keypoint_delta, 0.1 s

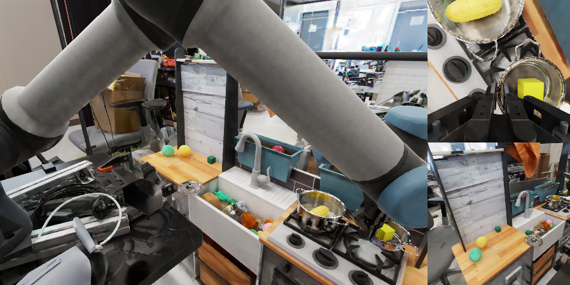R 369 393 401, 8 99 12, 97 -11 21, 8. Camera 504, 0 38 92, 100 0 0

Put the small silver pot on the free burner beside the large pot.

R503527503508499502492501499
